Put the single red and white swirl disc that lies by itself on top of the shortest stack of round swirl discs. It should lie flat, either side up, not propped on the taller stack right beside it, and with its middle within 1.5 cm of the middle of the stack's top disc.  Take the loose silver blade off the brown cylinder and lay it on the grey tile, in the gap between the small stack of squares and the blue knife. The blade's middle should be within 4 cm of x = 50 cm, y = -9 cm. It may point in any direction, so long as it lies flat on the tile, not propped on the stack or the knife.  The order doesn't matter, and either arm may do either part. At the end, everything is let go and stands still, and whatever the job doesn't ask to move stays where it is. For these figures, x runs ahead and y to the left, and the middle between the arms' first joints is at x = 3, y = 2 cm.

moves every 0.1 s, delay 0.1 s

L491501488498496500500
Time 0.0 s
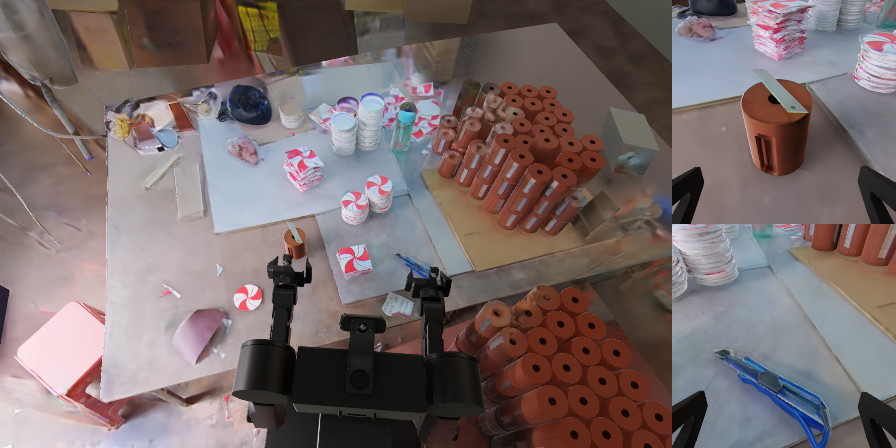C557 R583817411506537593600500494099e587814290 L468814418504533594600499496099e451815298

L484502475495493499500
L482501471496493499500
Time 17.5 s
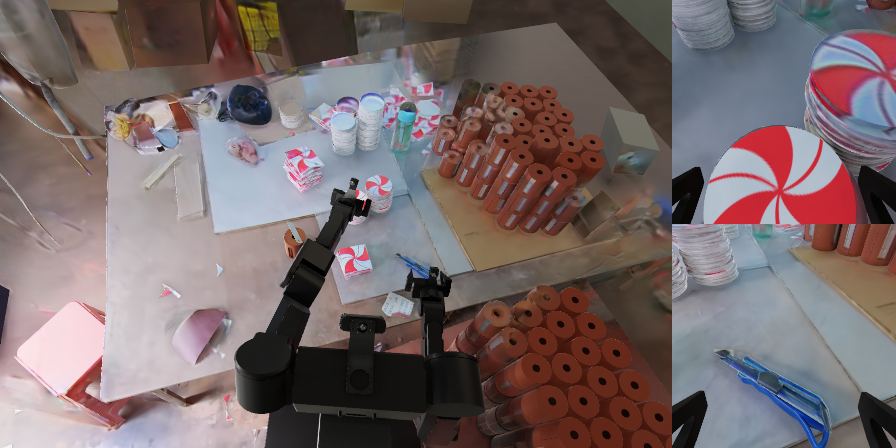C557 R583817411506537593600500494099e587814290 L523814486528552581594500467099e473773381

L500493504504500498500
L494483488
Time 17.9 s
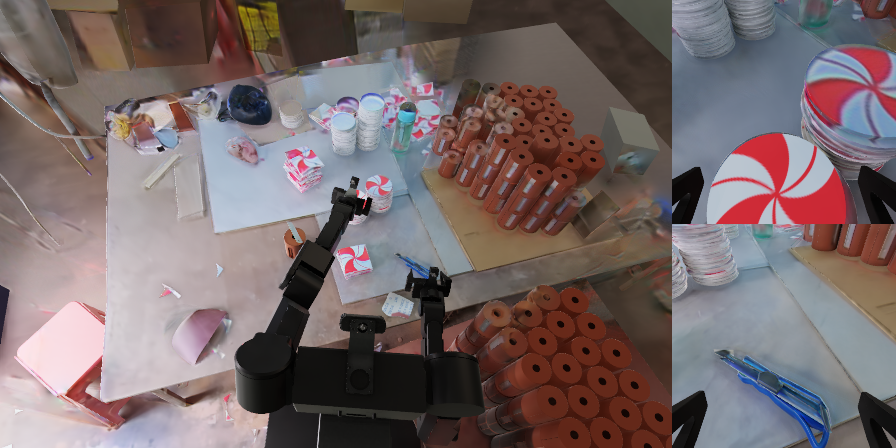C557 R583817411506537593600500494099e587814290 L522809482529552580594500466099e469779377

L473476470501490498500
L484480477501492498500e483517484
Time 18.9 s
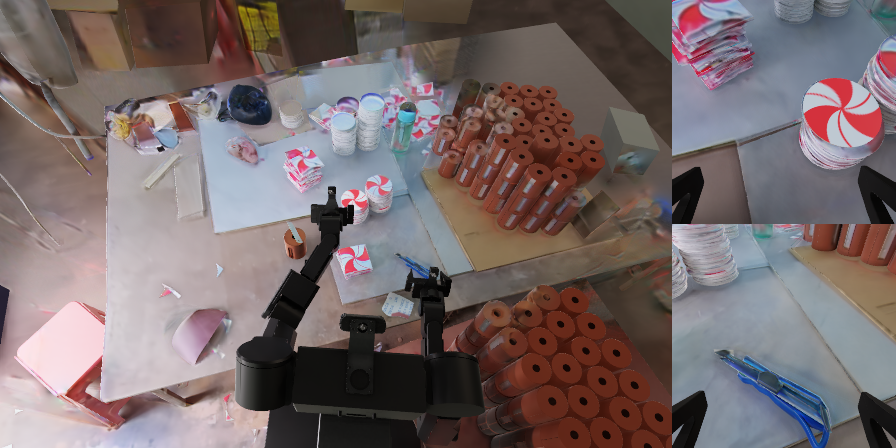C557 R583817411506537593600500494099e587814290 L499800461499563578600497504099e459793363

L473499480497491499500
L471501481496491499500
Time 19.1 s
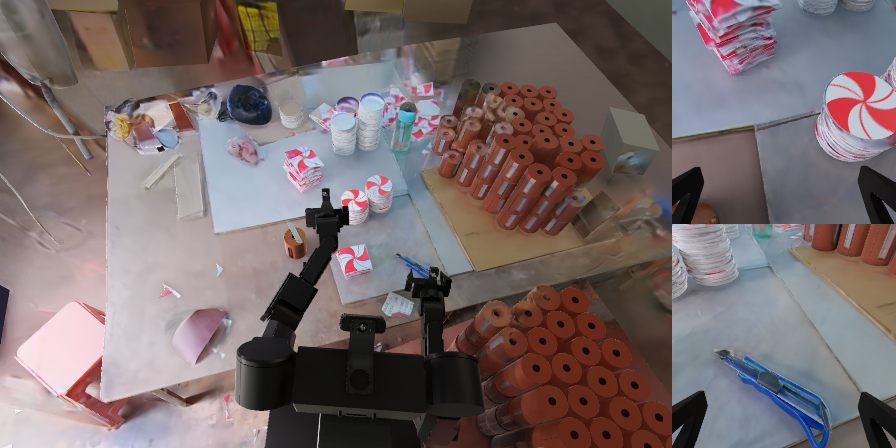C557 R583817411506537593600500494099e587814290 L494800457494565576599496511099e457794362

L466502479495488500500
L470502482497490500500
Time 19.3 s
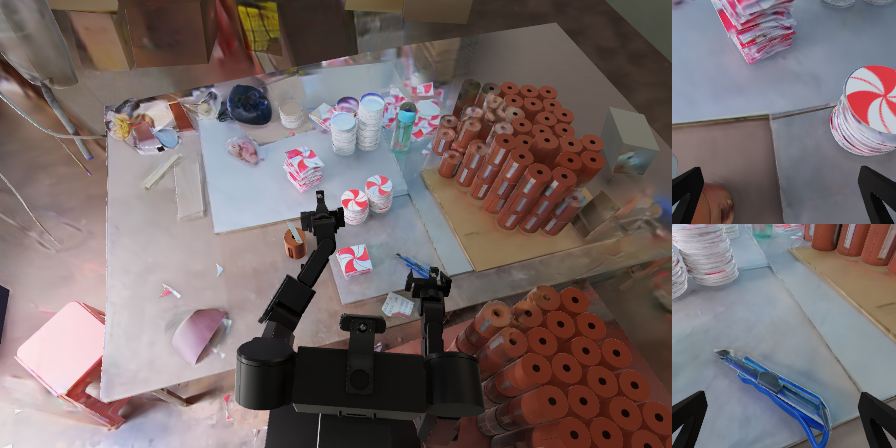C557 R583817411506537593600500494099e587814290 L488800453487568572598497520099e456795360

L471505482496490499500
L470507481495489499500
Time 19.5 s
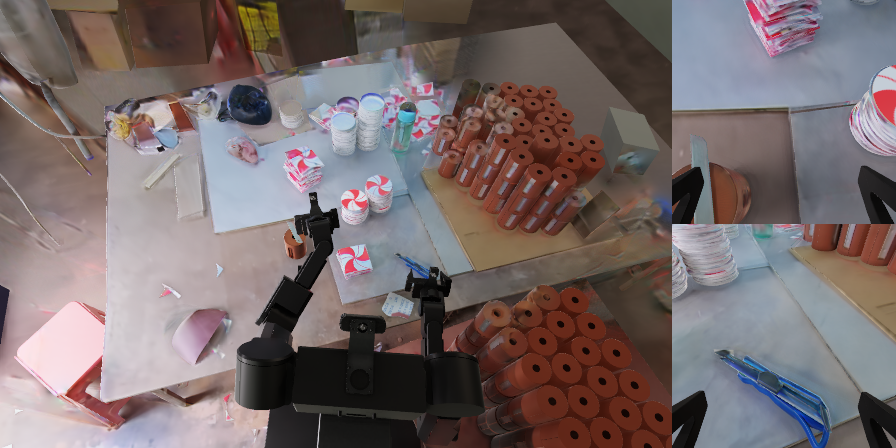C557 R583817411506537593600500494099e587814290 L483801450483571569596497527099e454796359

L471506484497491500500
L480505489498494500500
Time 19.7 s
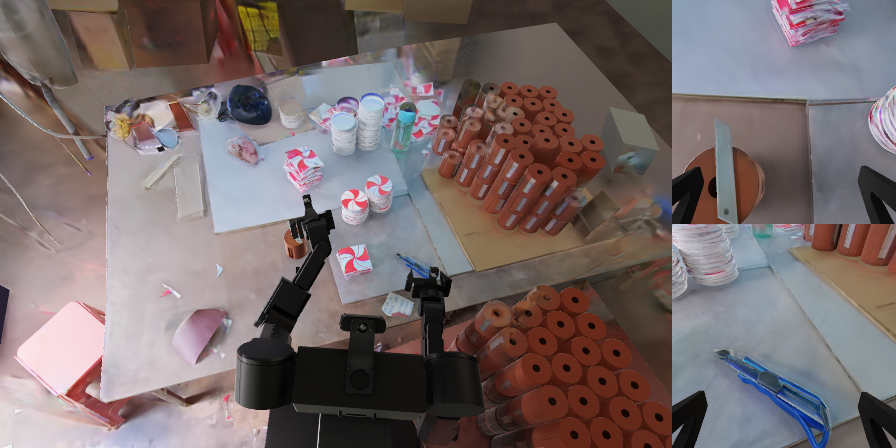C557 R583817411506537593600500494099e587814290 L478802448479572566594498533099e453796358

L485507490498495500500
L485508491498495500500
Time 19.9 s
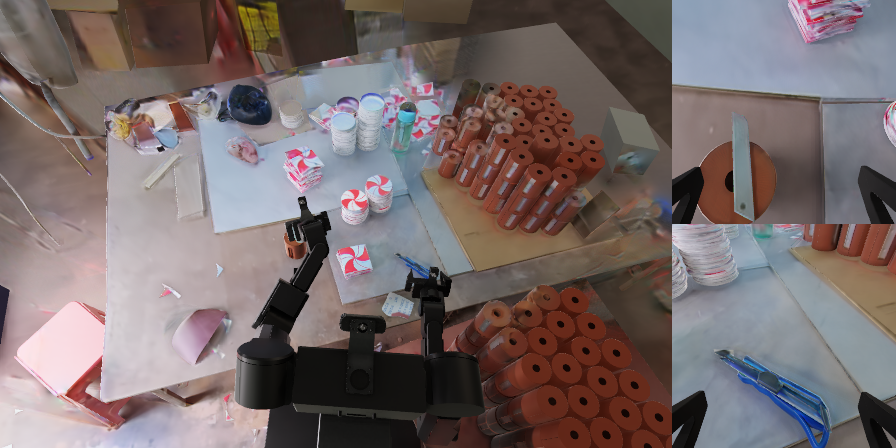C557 R583817411506537593600500494099e587814290 L476803447476573564593498537099e452797357

L485511491497495500500
L485510491497495500500
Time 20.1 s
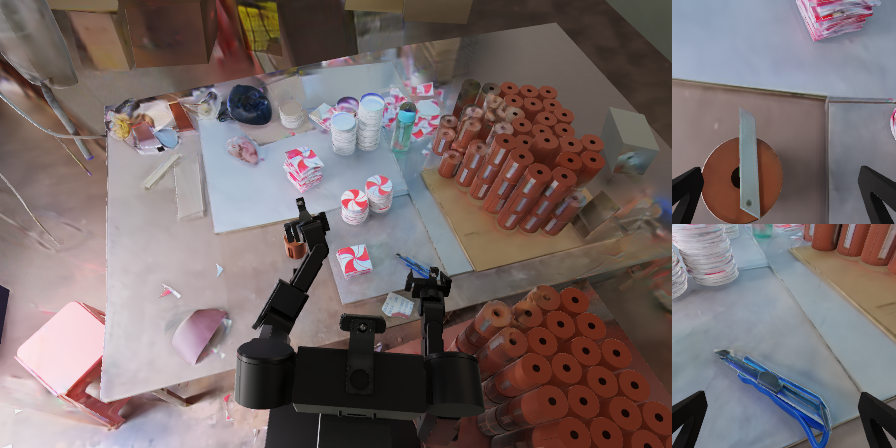C557 R583817411506537593600500494099e587814290 L475804445475574562592498539099e452797357

L487509493498496500500
L487509494498497501500
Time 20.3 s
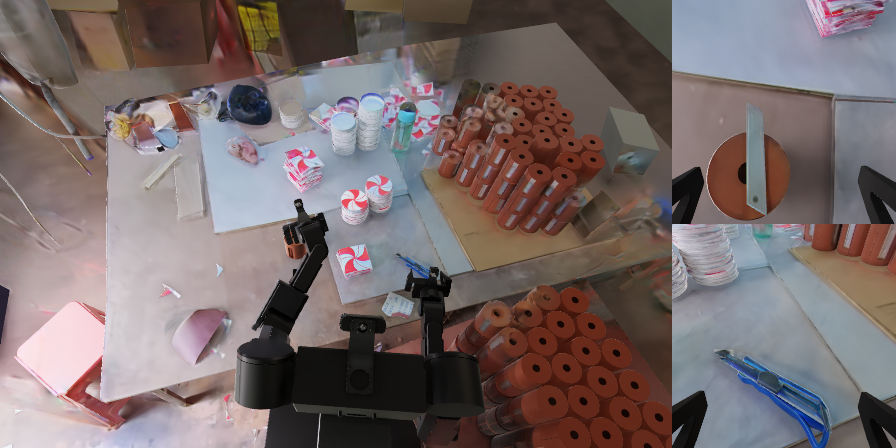C557 R583817411506537593600500494099e587814290 L474804445474575561591497541099e452797356

L487510493497497501500
L485510493497496501500e500506492
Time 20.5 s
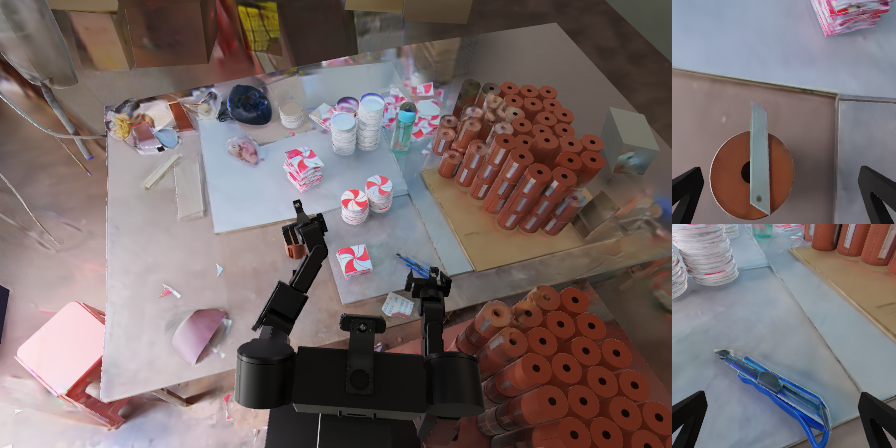C557 R583817411506537593600500494099e587814290 L473805444473575560591498543099e452798356

L485510493498496501500e501506491
L493511494498497499500
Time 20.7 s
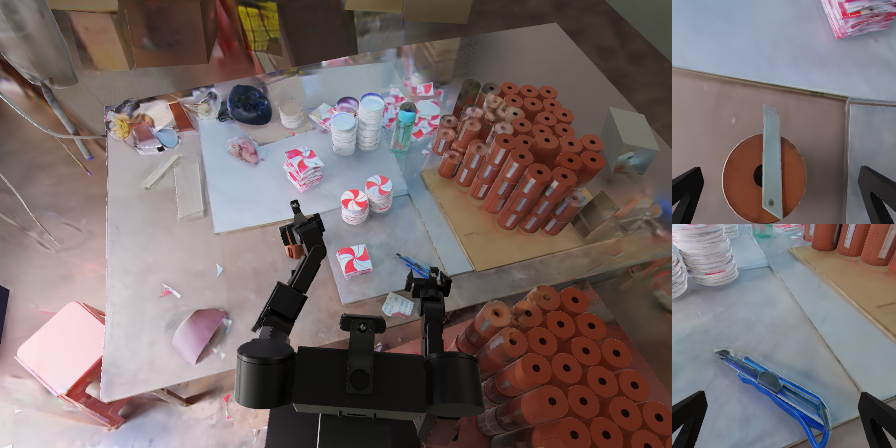C557 R583817411506537593600500494099e587814290 L469806444470575559589499546099e452798355

L500509496
L500505497
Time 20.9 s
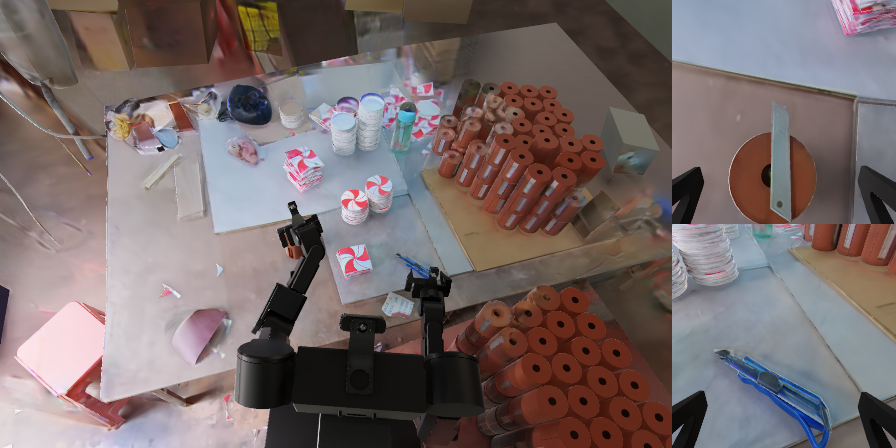C557 R583817411506537593600500494099e587814290 L469807443470575558589500546099e452799355

L499505497
L499504497
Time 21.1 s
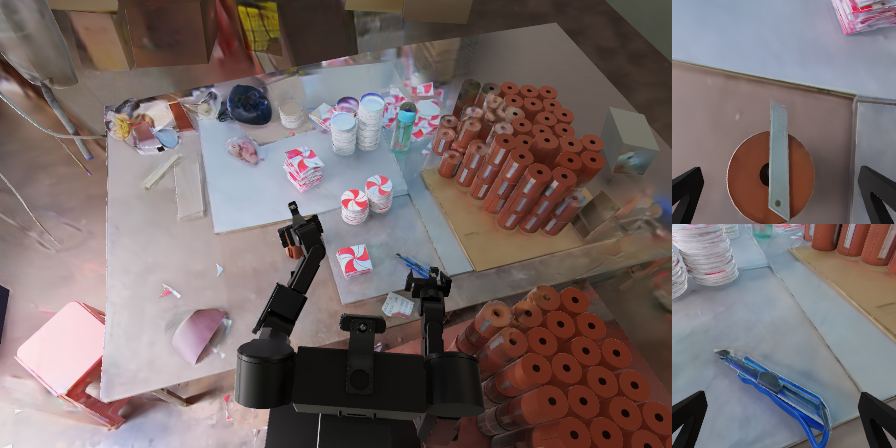C557 R583817411506537593600500494099e587814290 L469807443470575558589500546099e452799354

L499505497
L499504497
L499503498
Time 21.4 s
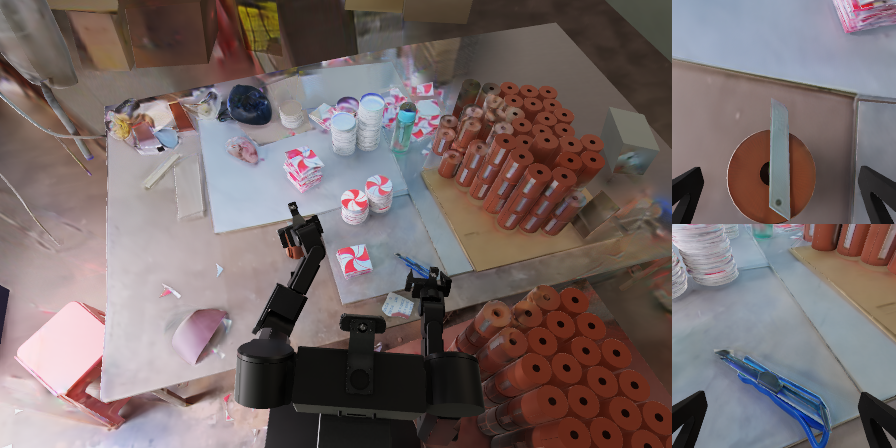C557 R583817411506537593600500494099e587814290 L469808443470576558589500546099e452799354

hold
hold
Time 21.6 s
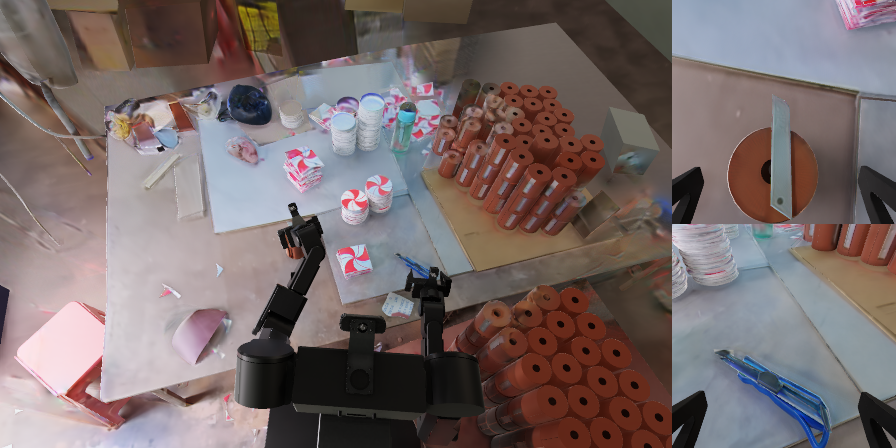C557 R583817411506537593600500494099e587814290 L469808442470576558589500546099e452799354

hold
hold
L495504508500500500460
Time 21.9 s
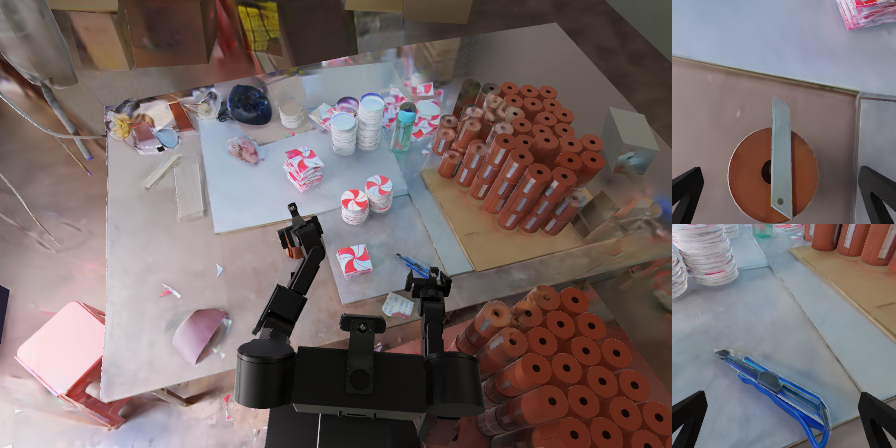C557 R583817411506537593600500494099e587814290 L469808442470576558589500546099e452799354

L492508514500500500460
L492509511498500500460
